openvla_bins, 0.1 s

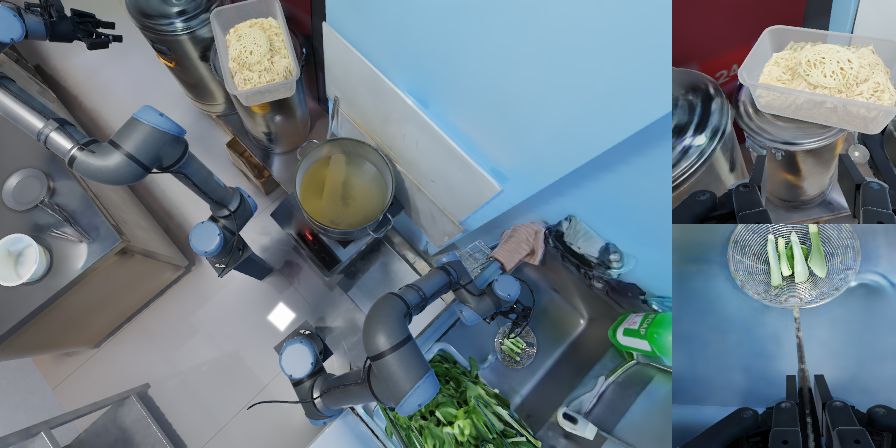R 589 334 1277, 27 48 83, -68 71 -19, 13. L -662 -575 1030, 69 -28 67, 53 82 -21, 50. Camera 1510, 0 -25 -97

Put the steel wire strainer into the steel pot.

131 123 110 122 134 126 1 128 128 128 128 128 128 145
